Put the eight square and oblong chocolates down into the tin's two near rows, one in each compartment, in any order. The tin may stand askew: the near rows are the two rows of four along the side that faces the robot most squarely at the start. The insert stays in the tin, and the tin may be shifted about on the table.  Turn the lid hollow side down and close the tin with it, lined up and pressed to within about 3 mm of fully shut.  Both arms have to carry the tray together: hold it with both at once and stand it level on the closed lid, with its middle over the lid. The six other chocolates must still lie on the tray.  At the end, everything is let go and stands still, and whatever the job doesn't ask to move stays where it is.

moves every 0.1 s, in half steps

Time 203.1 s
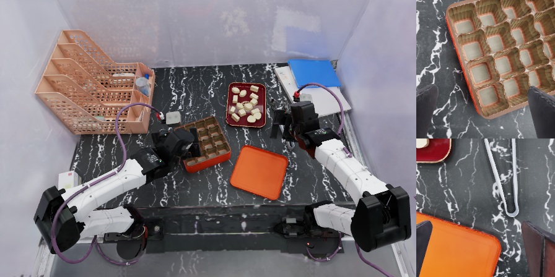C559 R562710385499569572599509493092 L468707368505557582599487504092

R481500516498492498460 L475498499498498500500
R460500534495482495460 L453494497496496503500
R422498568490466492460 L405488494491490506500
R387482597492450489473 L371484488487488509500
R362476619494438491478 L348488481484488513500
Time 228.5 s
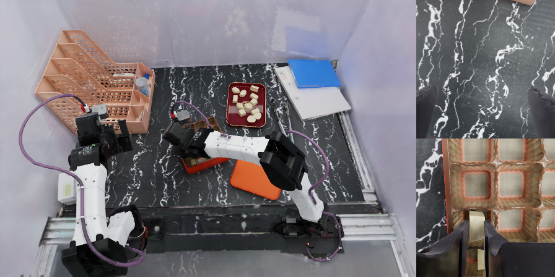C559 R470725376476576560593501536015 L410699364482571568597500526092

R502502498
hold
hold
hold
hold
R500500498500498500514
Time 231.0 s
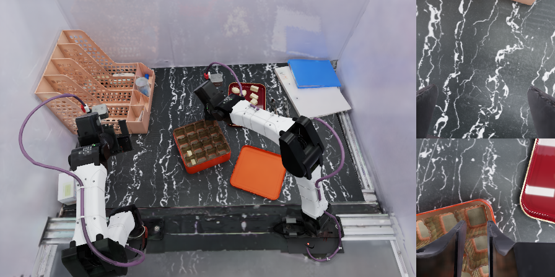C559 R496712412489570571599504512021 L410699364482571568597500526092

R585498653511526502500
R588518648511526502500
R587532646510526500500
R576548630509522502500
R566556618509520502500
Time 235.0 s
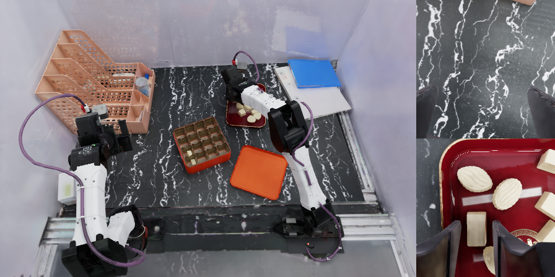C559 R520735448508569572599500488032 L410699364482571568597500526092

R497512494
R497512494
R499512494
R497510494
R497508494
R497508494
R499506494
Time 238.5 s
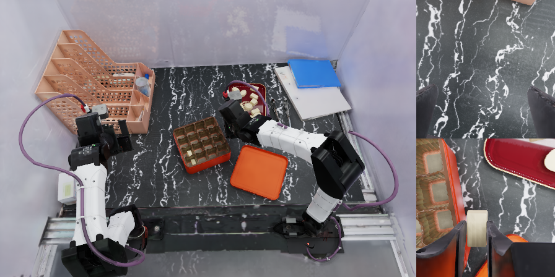C559 R512716392483571569597500523020 L410699364482571568597500526092

R390480403508480511500
R387490414508486509500
R393498429505492507500
R395504441505496507500
R414514464505502507500
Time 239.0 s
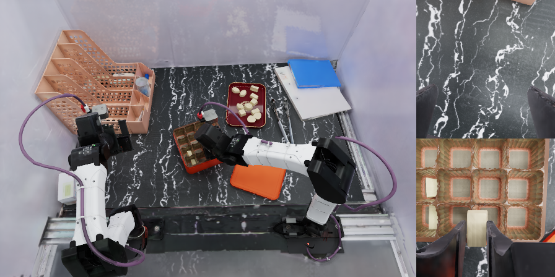C559 R489716371469569566592503540020 L410699364482571568597500526092

R439520479505506505500
R465510499505508507500
R476496511508510509500
R476484515508508511500
R476482515508506511500
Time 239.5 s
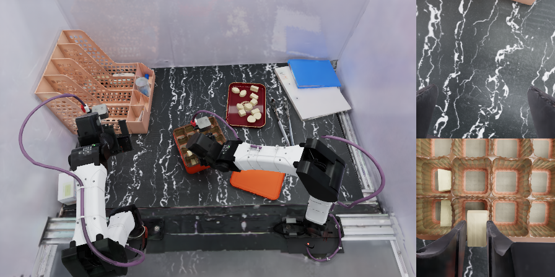C559 R486720368471570566592502539020 L410699364482571568597500526092

R478482512508506509500
R478484510508504509500
R480484510505504507500
R483488507505502505500
R489492506
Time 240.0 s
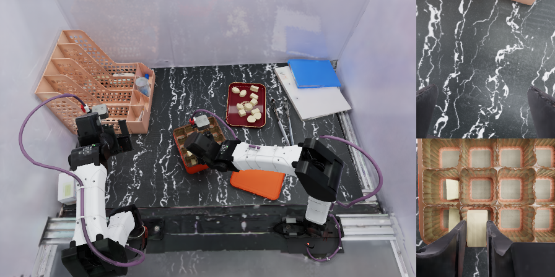C559 R483718369470566568593504537020 L410699364482571568597500526092

R496498503
hold
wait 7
R502510498498500498500
R504520497497500494500
R504530497495500493500
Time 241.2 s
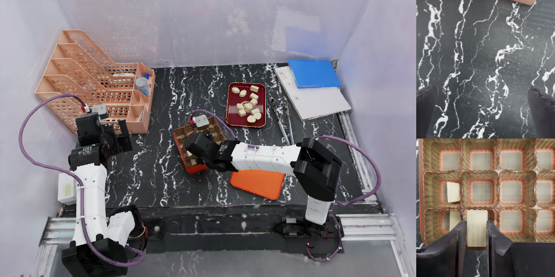C559 R483719370470566569593503537020 L410699364482571568597500526092

R504534497495500493500
R504532497495500493500
R503528495495500493500
R503520495
R504512497
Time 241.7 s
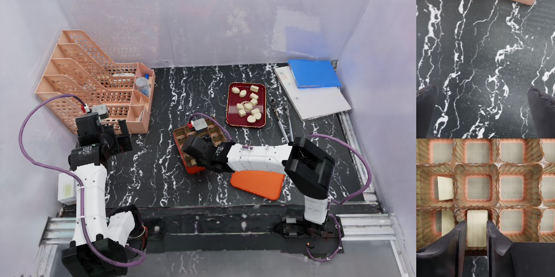C559 R483725370473569567593500537020 L410699364482571568597500526092

R502504498
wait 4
R502502498
R504502497
R504502497
R504502497
hold
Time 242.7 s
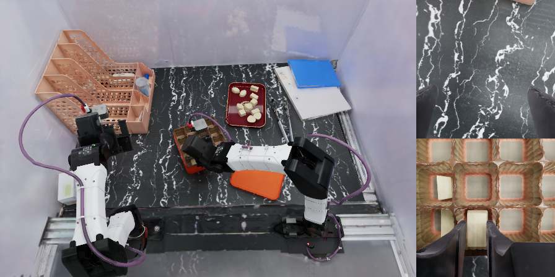C559 R483725369474570567593500537020 L410699364482571568597500526092

hold
hold
hold
hold
R500498500502500502514
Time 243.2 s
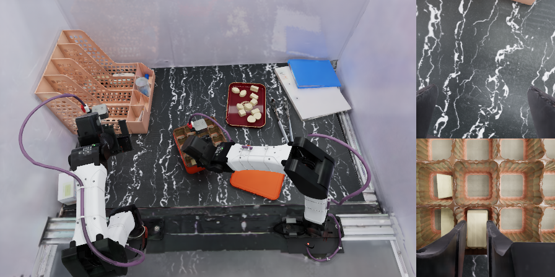C559 R483725369474570566593500537021 L410699364482571568597500526092

R500498500502500502506
hold
hold
hold
hold
hold
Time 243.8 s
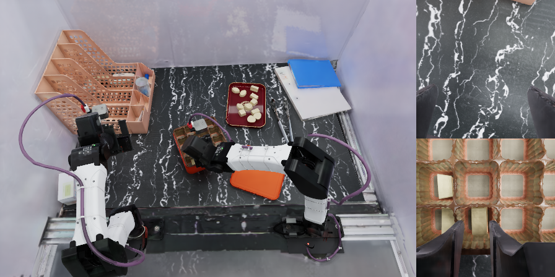C559 R483725369473570566593500537026 L410699364482571568597500526092

R500482502503500506500
R500464502504500509500
R503436506507502515500
R504410509510504520500
R528422537509516517500
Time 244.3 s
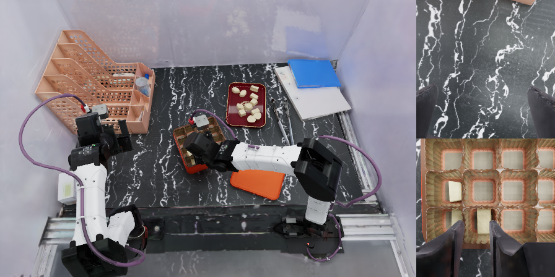C559 R483716369468565569593506537026 L410699364482571568597500526092

R554444567508530511500
R586476606505548503500
R610492637504562499500
R622494647504570497500
R621496650501572496500
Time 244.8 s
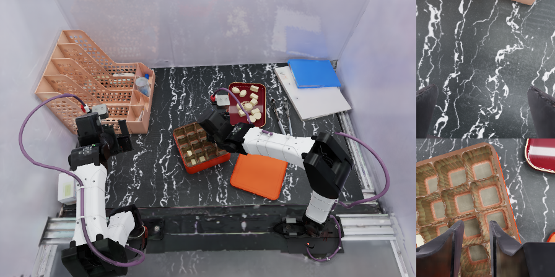C559 R498710390486561578599511509026 L410699364482571568597500526092

R620504646501572494500
R624512643498572492500
R627518638496572491500
R628518636496572491500
R630536632496572491500
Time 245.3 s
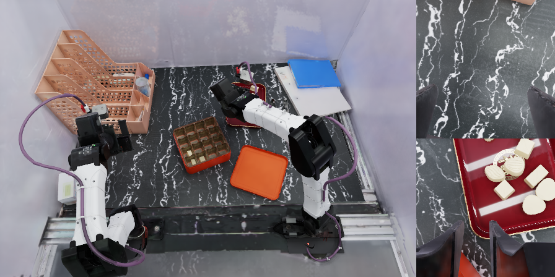C559 R518710420520560578593512466026 L410699364482571568597500526092

R630552623496570491500
R620574605494564491500
R611586588492558491500
R587576559492544491500
R566558538494534491500
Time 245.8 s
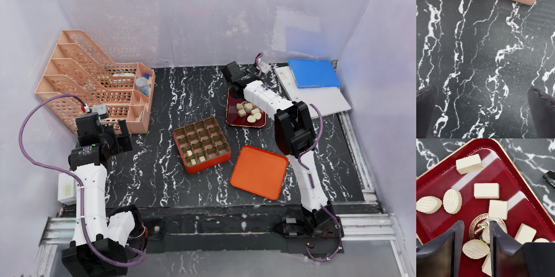C559 R536722442545560566576512436026 L410699364482571568597500526092

R545532514494522491500
R533512504496514491500
R524506495496510491500
R523508493494508491500
R521508494494506491500
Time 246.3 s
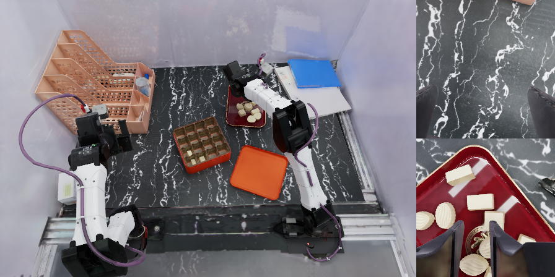C559 R539724444549560563572512432026 L410699364482571568597500526092

R522508496494506491500
R517512495494504491500
R513512493495504493500
R509508494
R506500499
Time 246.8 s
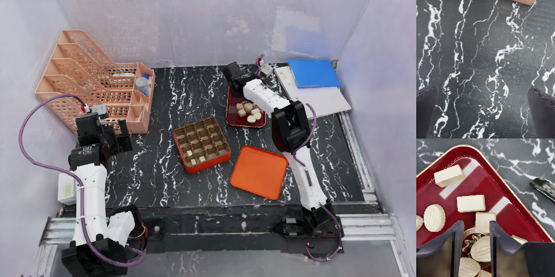C559 R541726442553560560572507430026 L410699364482571568597500526092

R502496502
R499494504
R499496504
R499496504
hold
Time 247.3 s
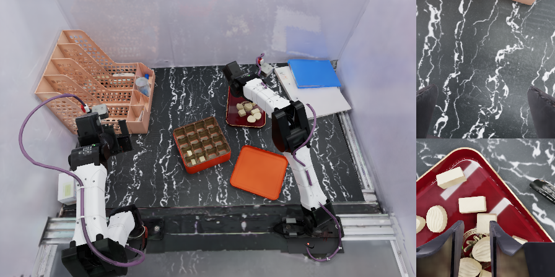C559 R541725443553559560571507430026 L410699364482571568597500526092

hold
hold
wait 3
R502518498498500500513
R504534497496500499513
R506548497493500497510
